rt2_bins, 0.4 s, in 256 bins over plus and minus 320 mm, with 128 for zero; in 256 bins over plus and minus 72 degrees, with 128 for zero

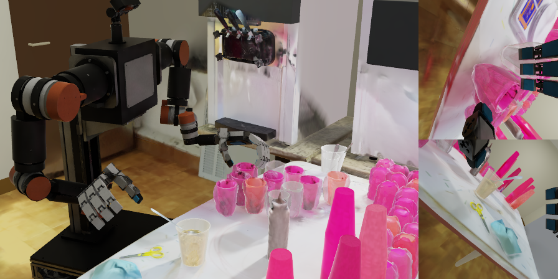R 278 -477 138, 78 0 -62, 1 100 2, 141, tips -102 -34 150, -162 -199 128, -134 -218 125, -105 -237 123. L 500 32 112, 22 -53 -82, 92 39 -1, 78, tips -102 53 142, -120 149 144, -92 163 142, -60 173 138. Camera 981 -1682 862, -32 88 -34, 94 34 0

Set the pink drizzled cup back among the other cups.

0 128 128 128 128 128 128 3 128 128 128 128 128 128 128 128 128 128 128 128 125 131 136 128 128 128 110 128 128 128 128 128 128 128 128 128 128 128 128
